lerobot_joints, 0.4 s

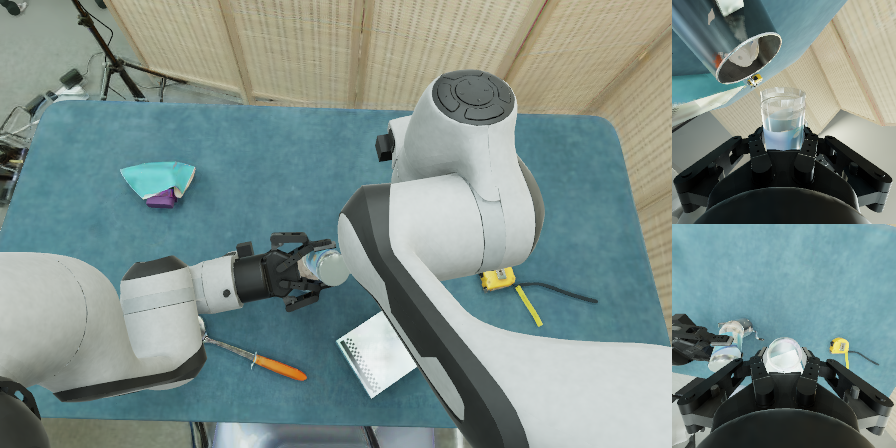R joints -15 -1 30 -127 0 127 -45, 508 -114 239, 1 0 -100, 25 -97 0, 53. L joints 3 22 -4 -143 -105 94 -26, 461 1 169, 26 -97 3, 80 23 55, 51. Camera 273 -3 856, 35 0 -94, 6 -100 3
{"right_j1.pos": -14.9, "right_j2.pos": -0.7, "right_j3.pos": 29.8, "right_j4.pos": -127.0, "right_j5.pos": 0.4, "right_j6.pos": 126.5, "right_j7.pos": -44.6, "right_grip.pos": 63, "left_j1.pos": 3.1, "left_j2.pos": 22.3, "left_j3.pos": -3.9, "left_j4.pos": -142.9, "left_j5.pos": -105.1, "left_j6.pos": 93.7, "left_j7.pos": -25.6, "left_grip.pos": 60}

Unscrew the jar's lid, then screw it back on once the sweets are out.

{"right_j1.pos": -14.9, "right_j2.pos": -0.7, "right_j3.pos": 29.8, "right_j4.pos": -127.0, "right_j5.pos": 0.4, "right_j6.pos": 126.5, "right_j7.pos": -44.6, "right_grip.pos": 15, "left_j1.pos": 0.9, "left_j2.pos": 19.7, "left_j3.pos": -4.7, "left_j4.pos": -145.0, "left_j5.pos": -107.1, "left_j6.pos": 96.7, "left_j7.pos": -7.6, "left_grip.pos": 13}
